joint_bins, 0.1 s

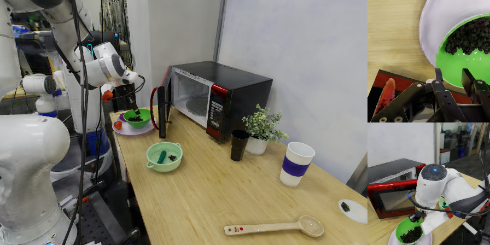R joints 54 18 -16 -124 -25 151 79, 495 353 133, 31 -9 -95, 34 94 2, 32. Camera 56 -472 596, 59 63 -50, 74 -68 1

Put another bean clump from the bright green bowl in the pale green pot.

130 133 126 133 126 128 132 92
